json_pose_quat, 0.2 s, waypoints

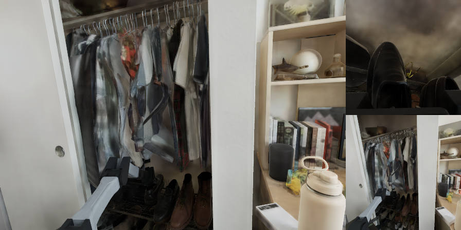R 611 299 -148, 83 15 -53, 35 -88 31, 35. Camera -111 -440 492, 79 59 -18, 59 -80 -6
{"arm": {"position": [0.611, 0.299, -0.148], "rotation": [0.049, 0.843, 0.236, 0.481], "gripper": 0.035}}

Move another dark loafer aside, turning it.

{"arm": {"position": [0.613, 0.287, -0.168], "rotation": [0.049, 0.844, 0.241, 0.477]}}
